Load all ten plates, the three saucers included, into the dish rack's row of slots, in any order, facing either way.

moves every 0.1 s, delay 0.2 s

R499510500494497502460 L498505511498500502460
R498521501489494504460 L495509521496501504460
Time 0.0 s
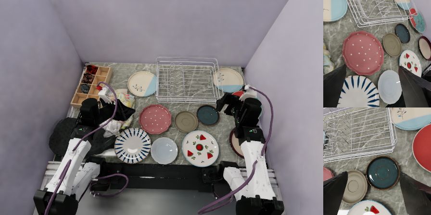C562 R579683363498538592597522493087 L462685353562533572574446461087

R502539504479491507460 L489519544491500508461
R508549506473489510487 L482524564488500510487
R512554508469489512491 L479526575488500511492
R513551509469488513500 L477528576487501510500
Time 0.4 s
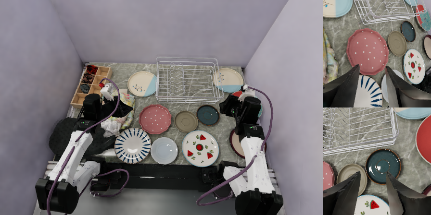C562 R580694363492554584596527492037 L461693363559545567578446468037

R512548507471487514500 L478527573488501509500
R513544508473487514500 L477525573489501509500
R514542508475489514500 L476529571488500509500
R513540507477490513500 L475534569486499509500
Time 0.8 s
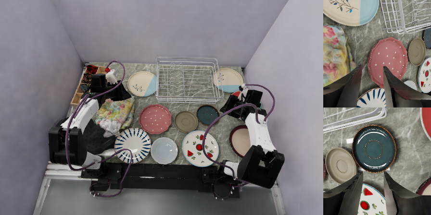C562 R586715365477578558592538486036 L456705388554561558583448478036

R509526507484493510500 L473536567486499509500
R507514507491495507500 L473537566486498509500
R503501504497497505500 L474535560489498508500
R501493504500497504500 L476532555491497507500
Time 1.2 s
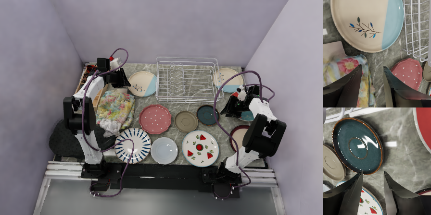C562 R590728367466585539588543482036 L451716410548571551587452484036

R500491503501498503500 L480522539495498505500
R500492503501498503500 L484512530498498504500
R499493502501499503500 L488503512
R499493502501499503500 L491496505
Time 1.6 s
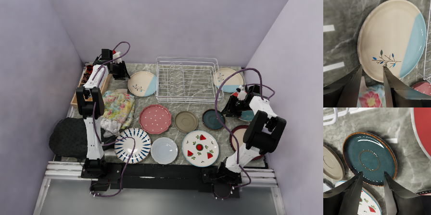C562 R591729367465586537588544482036 L447727429543577548590457489036

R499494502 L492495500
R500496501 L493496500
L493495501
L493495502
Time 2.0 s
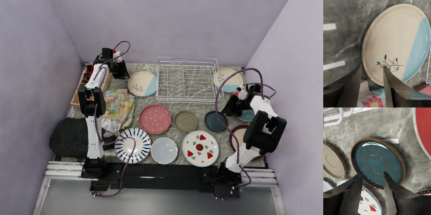C562 R591727368463585538587546484036 L446728431541578547590458491036

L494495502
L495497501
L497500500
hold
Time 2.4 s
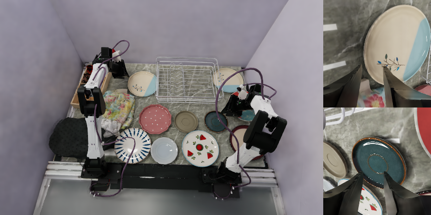C562 R591727368462584538587547484036 L445727431541578548591459490036

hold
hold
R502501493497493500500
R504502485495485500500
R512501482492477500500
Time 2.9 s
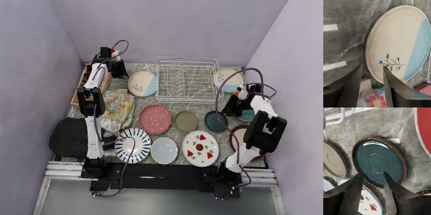C562 R591727368462584537587547484036 L444727431541578548591459490036

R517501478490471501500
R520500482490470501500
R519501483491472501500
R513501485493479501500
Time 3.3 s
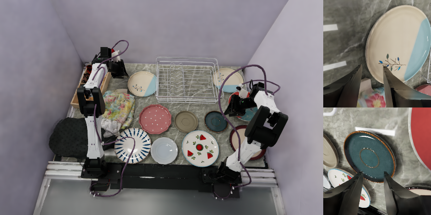C562 R597727366455586524589546501036 L444727431541578548591459490036

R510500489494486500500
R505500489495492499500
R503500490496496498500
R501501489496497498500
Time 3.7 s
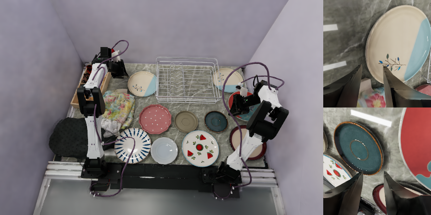C562 R601728366451586515587547514036 L444727431541578548591459490036

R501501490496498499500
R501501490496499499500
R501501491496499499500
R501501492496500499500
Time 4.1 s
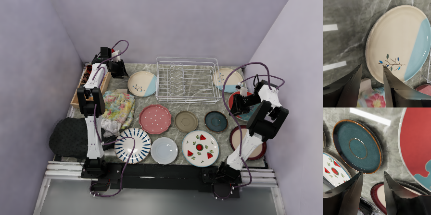C562 R601728365451586514587547516036 L444727431541578548591459490036

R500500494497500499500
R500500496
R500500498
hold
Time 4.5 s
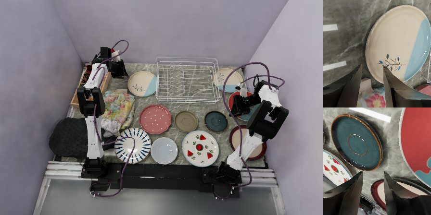C562 R601728363452587511587547515036 L444727431541578548591459490036

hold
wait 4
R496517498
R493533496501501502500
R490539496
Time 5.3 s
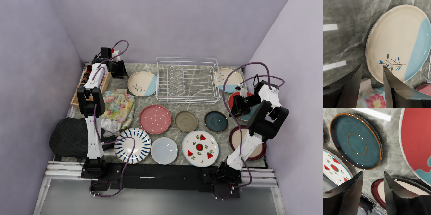C562 R601728363452587511587547515036 L444727431541578547591459490036

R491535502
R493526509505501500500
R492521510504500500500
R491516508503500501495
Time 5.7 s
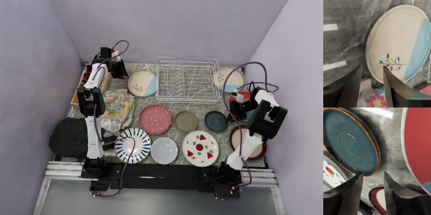C562 R599738359451587509587548513036 L444727431541578547591459490036

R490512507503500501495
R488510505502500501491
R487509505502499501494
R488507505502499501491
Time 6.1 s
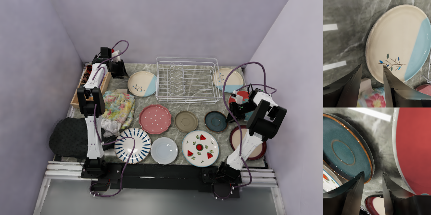C562 R599741360452587511587547513031 L444727431541578547591459490036

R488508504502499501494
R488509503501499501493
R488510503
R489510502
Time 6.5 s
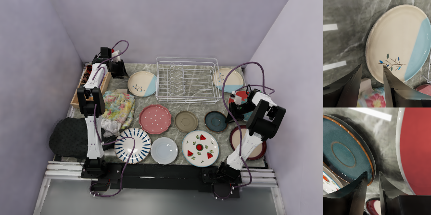C562 R598742359452587511587547512020 L444727431541578547591459490036

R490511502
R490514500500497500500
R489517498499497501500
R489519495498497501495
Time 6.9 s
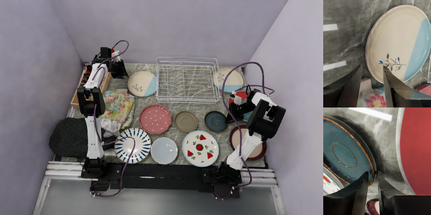C562 R598742360452587511587547511018 L444727431541578548591459490036

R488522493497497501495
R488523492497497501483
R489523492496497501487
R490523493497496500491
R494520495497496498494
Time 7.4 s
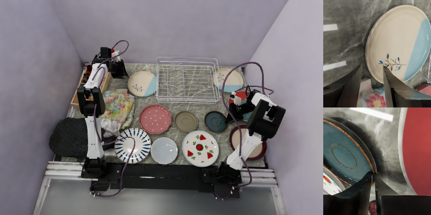C562 R596743359449586511586550510006 L444727431541578548591459490036

R491502498499496500494
R489482501500497503494
R489467502501498503494
R489453505502498502494
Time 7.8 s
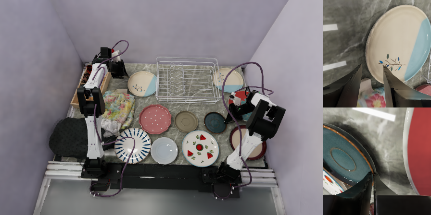C562 R596743359449586510586550510006 L444727431541578548591459490036

R492453508504498501495
R494456510506498500495
R493468507505498500495
R492478504503498501495
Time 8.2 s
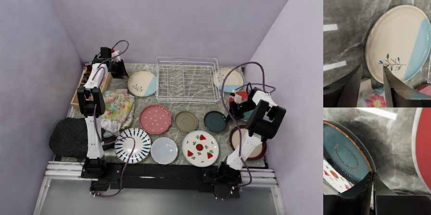C562 R596735360450586510586549511006 L444727431541578548591459490036

R492483503503498501495
R493483504503498501495
R493483505504498501495
R493484505504498501495
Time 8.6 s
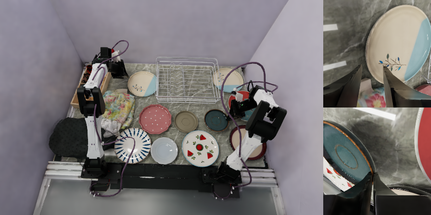C562 R596733360449586510586550510006 L444727431541578548591459490036

R494485505504498501495
R495488505504499501495
R497492503
R497498502
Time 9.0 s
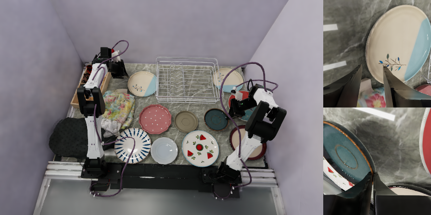C562 R595730360450586511586549513006 L444727431541578548591459490036

R497500501
R498501501
R498501501
hold
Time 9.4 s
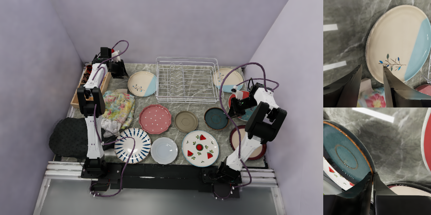C562 R594729361450586512586549514006 L444727431541578548591459490036

hold
R500502500
R501502500
R501502500
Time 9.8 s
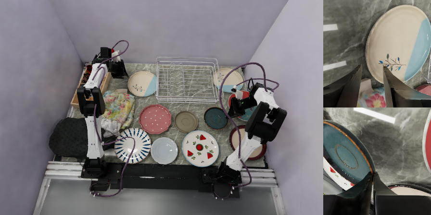C562 R594729361449585512586550514006 L444727431541578548591459490036

R501502500
R501502500
R501502500
R501502500
R501502500
R501502500
R500502500
R498491498503497499495
R495481496508494499495
R485458499517490497495
R475437502525487495495
R465419520534487493495
R460414537538488492495
R461421551538491491495
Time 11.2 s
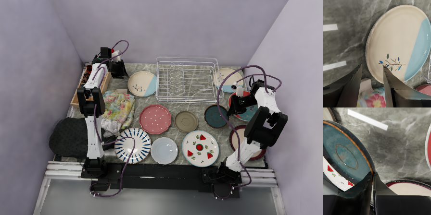C562 R590714363453585525586539532006 L444727431541578548591459490036

R467425564538494489495
R469434573537496489495
R470439578537498489495
R470443584539499488495
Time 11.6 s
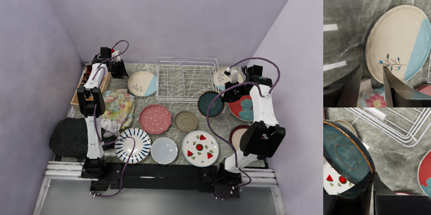C562 R576694376454577544582518554006 L444727431541578548591459490036

R470446590540500487495
R469452595542500485495
R468453597545500483495
R468456595547500482495
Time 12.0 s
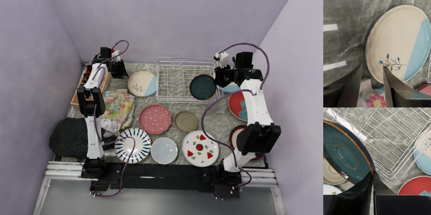C562 R564682396456566561577492563006 L444727431541578548591459490036

R468455593549500482495
R467456592551501482495
R467457589552502482495
R466459585552502483495
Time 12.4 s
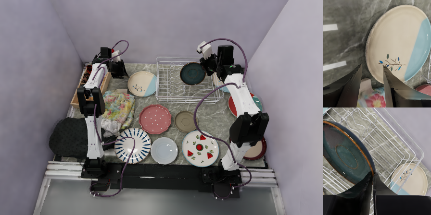C562 R551682418459553574567462564006 L444727431541578548591459490036

R465459581552503484495
R469462573549503487495
R473465564545504489495
R485458545537505494495
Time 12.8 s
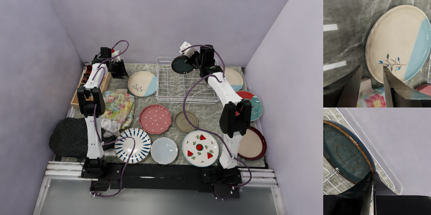C562 R538689439460537584552434554006 L444727431541578548591459490036

R495450531531505499495
R504442520526506502495
R509442518523508504495
R509447515521508504495
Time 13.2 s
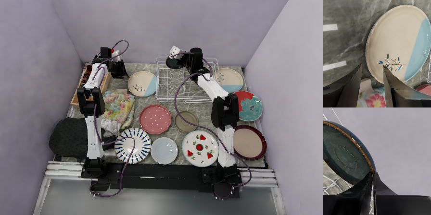C562 R531692447458528586544423547006 L444727431541578548591459490036

R509453514519508504495
R510457513517508504495
R510458513517508504495
R509459512516507504495
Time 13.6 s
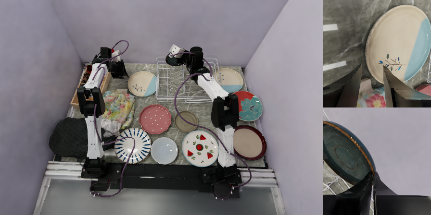C562 R531689448458525587544421544006 L444727431541578548591459490036

R507464510515506504495
R505471507512504504495
R503480505509503503495
R501486503506501502495
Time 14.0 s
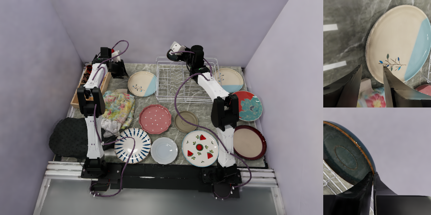C562 R533683450463516591547419534006 L444727431541578548591459490036

R499491502504500501495
R498495501
R499499500
hold
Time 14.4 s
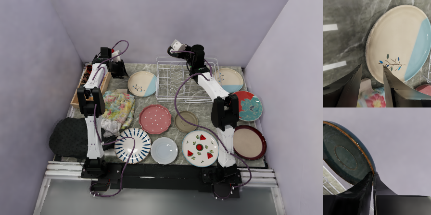C562 R534679452464511593549417529006 L444727431541578548591459490036

R499502499
R499503499
R499503499
R499502499
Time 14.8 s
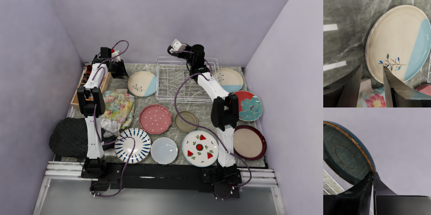C562 R534678452464510593549417528006 L444727431541578548591459490036

R499502499
R499502499
R499503499
R499502500
R500502500
R500502500
R500515502498500497495 L500513502500500499500
R499528505497499493495 L500526504
R499535506496499493495 L503533503
R498540506494499494495 L505535503
R498536505494500497495 L507528503
R498531503495500498495 L507519505
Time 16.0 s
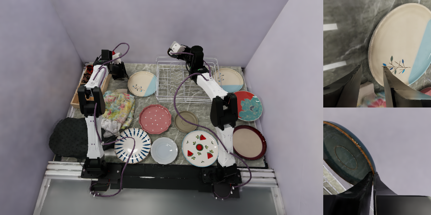C562 R534686453464515592544416531006 L444735431541579546591459491036

R499527502494500499495 L507511506503500499494
R499526502493500499495 L508507505502500499494
R499524503491500501495 L509507503501500499491
R498522503490499503495 L509507503500500499495
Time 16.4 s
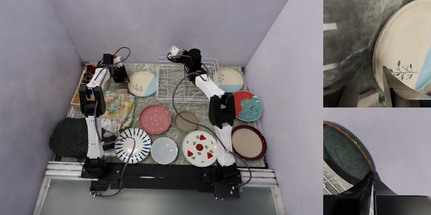C562 R533694454464519591543417535006 L445739431541578547590458491031

R499520503489499503495 L508509501500500499491
R500518503489499504495 L508511500499500500494
R502518504489500503495 L507512499499499500493
R504519504489500503495 L506511499
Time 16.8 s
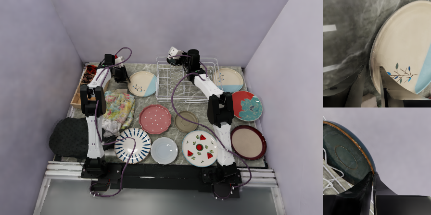C562 R532699455463526589543420541006 L447740431541578548590458490021

R505525503489500503495 L504511499
R506531502489500502495 L502510499498499501500
R506535502488501502495 L501513496496499501500
R505536502488501502495 L501516493495499502500
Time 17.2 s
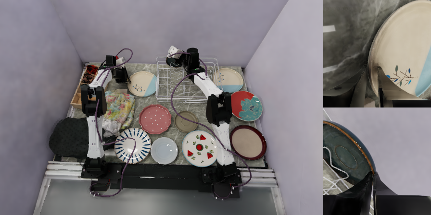C562 R532703456463531587544423547006 L448741432542577549590457490018

R503525502491501501495 L500519492494499502500
R501514501494501501495 L500522490493499502500
R502506501497501501495 L500525488492499502495
R502502500 L500528487491499502495
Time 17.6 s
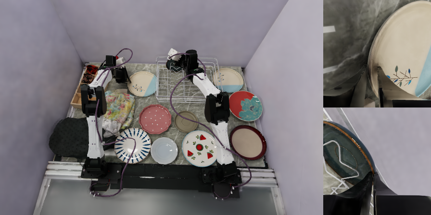C562 R532712456463538585544427552006 L448741432542577549590457490018

R502501500 L500531485491499502500
R502502500 L499534484490499503500
R502502500 L499536483489499503486
R502502500 L498537481489499503486
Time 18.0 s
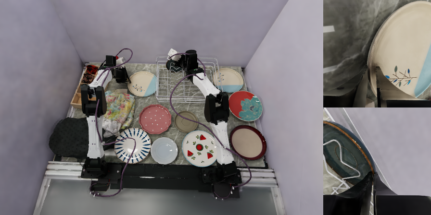C562 R532712456463538585544427552006 L449741432543576549589456490014

R502501500 L498537481489500504488
R502502500 L498537481489500504489
R502501500 L500501491496501501490
R502501500 L502464503503503498490
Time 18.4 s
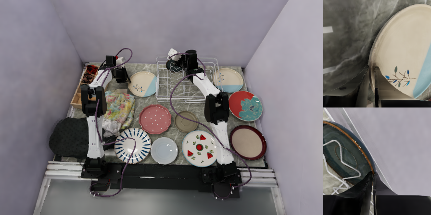C562 R532712456463538585545427552006 L449741432543576549589455490011

R502502500 L494450502504502501490
R502502500 L486437501504502503492
R502502500 L481428499505502503494
R501502500 L477419497505501503494
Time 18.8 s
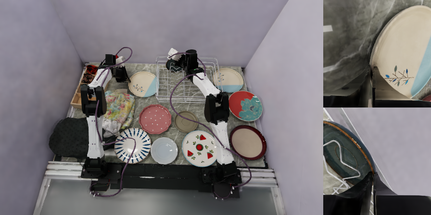C562 R532712456463538585546428552006 L449737432544577547589456490007

L474410498507501500494
L476401499510501497494
L482410502513502498494
L490430501513502499494
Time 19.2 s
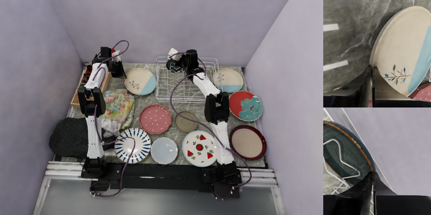C562 R533712456464539585546428553006 L442720433540577549591461488007

L500459496507503498494
L505472494504503497494
L505471496505502496494
L505469499506502496494
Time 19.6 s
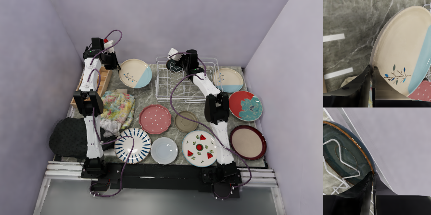C562 R533712456464539585546428553006 L438710434539575553592463485007

L505468500507502496494
L505464502508502496494
L505464503508502496494
L505465503508501496494
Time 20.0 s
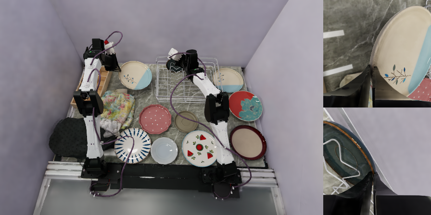C562 R533712456464539585546428553006 L438712433539576552592463485007

L504470502507501497494
L502483499503500498494
L501494500
L499504501
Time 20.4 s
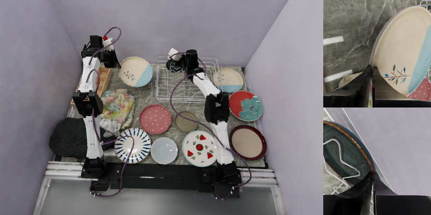C562 R533712456464539585546428553006 L439703433542571556591462481007

L498508502
L498509502
L498508502
L498508502
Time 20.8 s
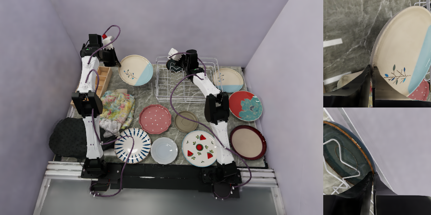C562 R533712456464539585546428553006 L440701433543570557590461481007

L497508502
L498509501
L498512500
L498513500
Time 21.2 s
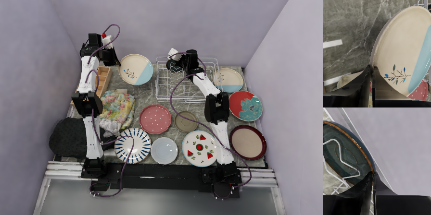C562 R533712456464539585546428553006 L440699434543569558590461480007

L498513500
L498511500
L498508500
L498504499
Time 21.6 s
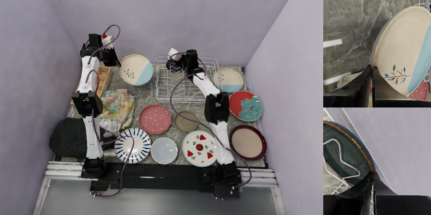C562 R533712456464539585546428553006 L440701434543570557590461481007

hold
hold
hold
L500497500
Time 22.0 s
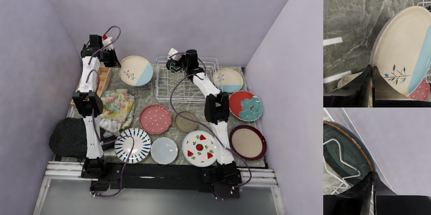C562 R533712456463539585546428553006 L439703434542571556590461482007

L500497500
L501497500
R501510498497500499517 L501497499
R502519496495501499517 L501497499
R502518496495501499515 L500486500505504501494
R502516497496501499500 L499470503512507503494
